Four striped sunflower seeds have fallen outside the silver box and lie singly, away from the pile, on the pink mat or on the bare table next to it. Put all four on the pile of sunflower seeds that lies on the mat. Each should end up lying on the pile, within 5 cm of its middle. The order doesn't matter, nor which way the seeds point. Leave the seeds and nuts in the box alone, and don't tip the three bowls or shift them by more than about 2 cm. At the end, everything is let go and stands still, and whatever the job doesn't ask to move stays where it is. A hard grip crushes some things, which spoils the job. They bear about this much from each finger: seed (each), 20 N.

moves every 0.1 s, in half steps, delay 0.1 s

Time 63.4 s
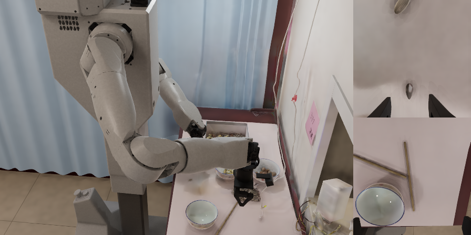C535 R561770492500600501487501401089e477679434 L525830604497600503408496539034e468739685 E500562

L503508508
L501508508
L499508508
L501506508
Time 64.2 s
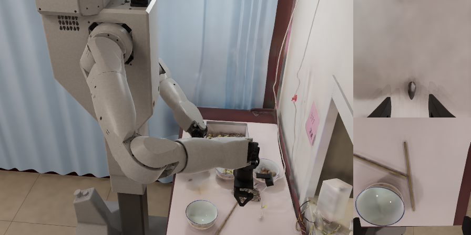C535 R561770492500600501487501401089e477679434 L526833606497600502408496538034e467739685 E500562

hold
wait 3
L498504500
L496508500
L496508500
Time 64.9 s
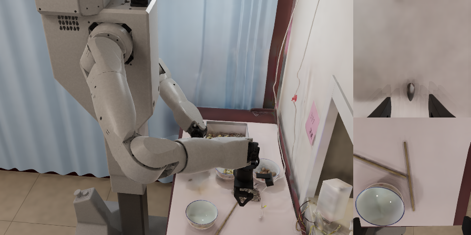C535 R561770492500600501487501401089e477679434 L526834607497600502408496538034e467739685 E500562

L496508500
L498510498
L500508496
L498506496
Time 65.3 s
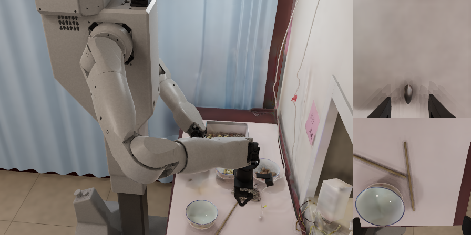C535 R561770492500600501487501401089e477679434 L526836607497600502408496538034e467739685 E500562

L498504496
L498504500
L500504500
L500504500
